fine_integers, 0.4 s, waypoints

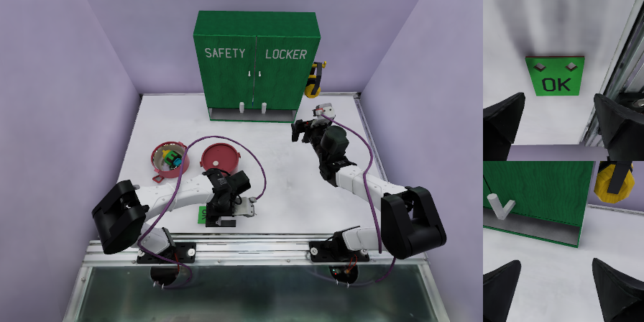R 424 -197 196, 97 21 -9, 22 -98 1, 81. L 129 143 51, -1 2 -100, -100 1 1, 80. Camera -107 37 850, 49 0 -87, -1 -100 0
42391,-19667,19580,-22067,-2530,-20205,8060,12860,14270,5097,-22098,22254,334,8025

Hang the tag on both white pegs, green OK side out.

42392,-19668,19579,-22068,-2534,-20207,8112,13398,13623,3160,-22153,22295,13,8146
